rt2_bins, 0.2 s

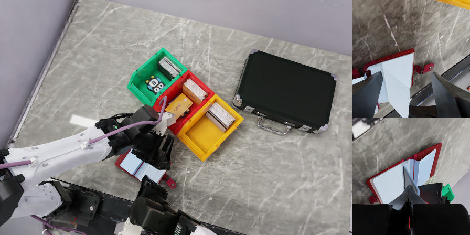R 119 89 53, 19 63 -75, 20 72 66, 0. L 194 64 37, 3 -54 -84, -22 -83 52, 75. Camera 143 -4 766, 26 7 -96, 27 -96 0

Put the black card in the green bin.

0 128 128 128 128 128 128 255 128 128 128 128 128 128 27
